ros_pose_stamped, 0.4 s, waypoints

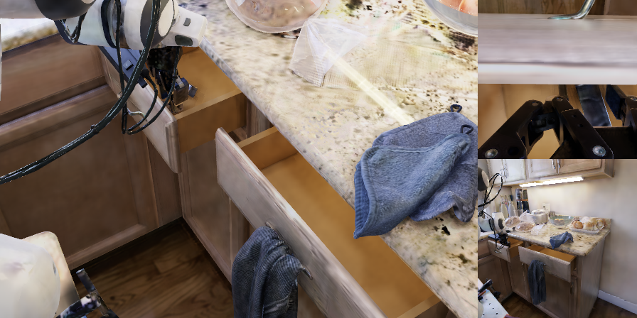R 434 504 -136, 8 1 -100, -10 99 0, 44. Camera 114 -431 755, 30 60 -74, 89 -45 0
pose: {position: {x: 0.4341, y: 0.5042, z: -0.1363}, orientation: {x: -0.052, y: 0.998, z: 0.003, w: 0.038}}
gripper: {position: 0.0440}

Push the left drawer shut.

pose: {position: {x: 0.4222, y: 0.4957, z: -0.0126}, orientation: {x: -0.050, y: 0.998, z: 0.004, w: 0.039}}
gripper: {position: 0.0437}
